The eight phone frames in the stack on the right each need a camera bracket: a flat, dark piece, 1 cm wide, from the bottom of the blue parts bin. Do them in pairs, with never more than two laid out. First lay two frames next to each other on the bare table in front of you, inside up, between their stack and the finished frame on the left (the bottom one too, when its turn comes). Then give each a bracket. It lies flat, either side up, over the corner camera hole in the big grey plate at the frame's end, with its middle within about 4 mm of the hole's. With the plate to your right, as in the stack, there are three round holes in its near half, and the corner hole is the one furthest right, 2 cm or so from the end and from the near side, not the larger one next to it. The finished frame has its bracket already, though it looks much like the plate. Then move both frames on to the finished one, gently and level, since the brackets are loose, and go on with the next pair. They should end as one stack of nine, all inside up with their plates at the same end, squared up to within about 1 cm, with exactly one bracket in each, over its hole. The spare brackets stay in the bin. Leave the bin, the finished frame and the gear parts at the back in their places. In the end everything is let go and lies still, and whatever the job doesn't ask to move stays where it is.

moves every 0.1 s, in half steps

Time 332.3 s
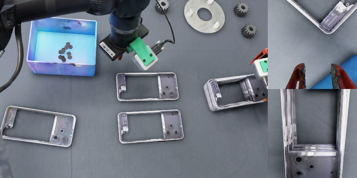C568 R611647315482598496481500598093 L517650330508600500423506436023

L362492565505558512500
L362494562504558510500
L374508557502552509500
L382524552502546509500
L423552531500528506500
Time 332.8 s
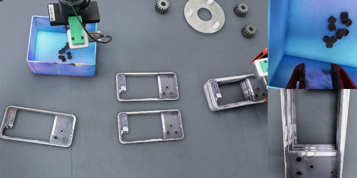C568 R611647315482598496481500598093 L489653343500600501402500481023

L457576515500510503500
L486568499
L500546497
L506518500
L503502503
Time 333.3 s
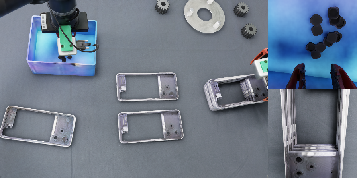C568 R611647315482598496481500598093 L484664344499600500401499483023

hold
hold
L501512501
L503526503
L503534500
L504534499
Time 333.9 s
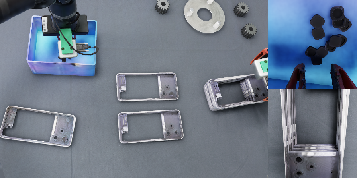C568 R611647315482598496481500598093 L484669344499600500401499483023

L503524500
L501518499
L501510499
L500504500
L500502500500502500477
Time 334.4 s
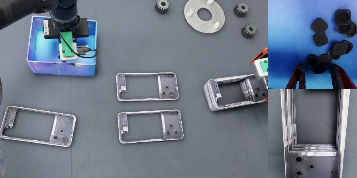C568 R611647315482598496481500598093 L484671344499600500401499484023

L500502500500502500477
L497502500500500500489
L499502499500500500492
L499502499500500500492
L499502499500500500492
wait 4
L500490500
L501478499
L501438501
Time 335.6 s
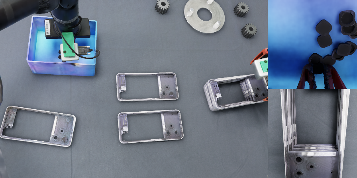C568 R611647315482598496481500598093 L486671344500600501401500485009

L500400503
L509380495503486500492
L524384476503474497492
L557428438502460493492
L577462415502446493492
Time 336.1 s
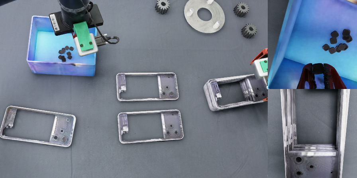C568 R611647315482598496481500598093 L495650336503600501409503459009

L586486401498442491492
L589494396495442491492
L589496396495442491492
L589496396496444493492
L592496396495444491492
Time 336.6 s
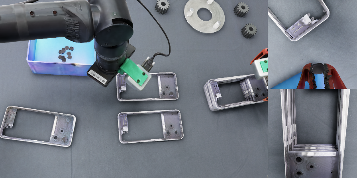C568 R611647315482598496481500598093 L514650314510600502444507417009

L596496395492444491492
L601496394492446491492
L602496395492446491492
L603514408492456491492
L605532422493464493492
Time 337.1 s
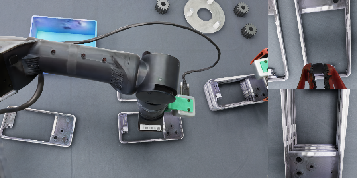C568 R611647315482598496481500598093 L539652289517598503500503400009

L592548447493478495492
L581554465497494497492
L552544489
L531532496
L513514502
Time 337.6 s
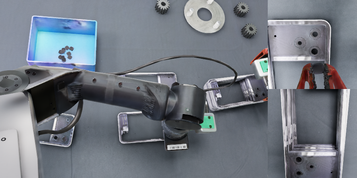C568 R611647315482598496481500598093 L553662283520598502507500400009

L503502506
hold
L500496503
L498496504
L498496504
L498498504
hold
L507506502500498500492
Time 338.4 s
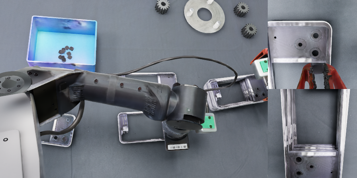C568 R611647315482598496481500598093 L553663283519598502507500400009

L515516502
L524524500500496500492
L529532496
L524526494
L516518494
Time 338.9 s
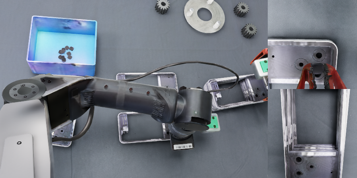C568 R611647315482598496481500598093 L558668284519598503509501400009

L510510496
L509510498
L507506499
L503504497
hold
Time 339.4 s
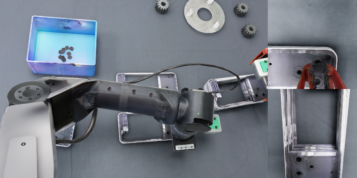C568 R611647315482598496481500598093 L559669284519598502509501400009

hold
hold
L500502497499498499514
L499502499500498500510
L499502501500500500507
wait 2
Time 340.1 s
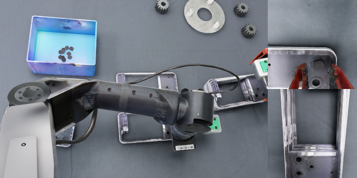C568 R611647315482598496481500598093 L559669284519598503509501400019

hold
L500486500
L500472500
L485462508500500500540
L471456515503500500540
L452474524503500500540
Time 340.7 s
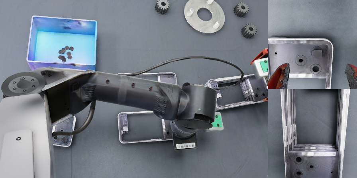C568 R611647315482598496481500598093 L558664283519598501509500400051

L436494530503500500540
L442504525501498501531
L457502517501498501515
L481498509
L494496503
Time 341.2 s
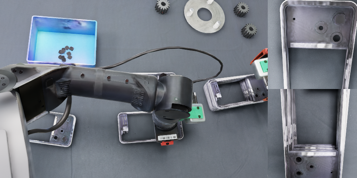C568 R611647315482598496481500598093 L547664288518598502510501401093

L499494501
L500494500
L499494501
L499494501
hold
hold
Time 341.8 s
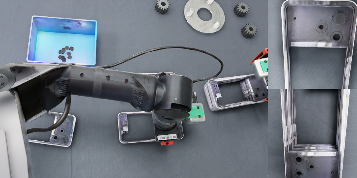C568 R611647315482598496481500598093 L547663288518598503510501400093

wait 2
L497512500
L493524498
L490538498
L492546494
L493538495
